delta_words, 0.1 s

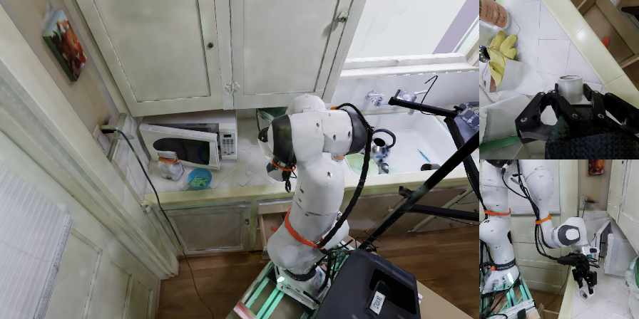R 212 980 742, 32 91 25, -51 39 -77, 59. Camera 1051, 0 78 63, 100 0 0

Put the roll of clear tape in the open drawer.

R left 6 up 6 near 47 tipnear 1 cw 8 tipright 3 close 40
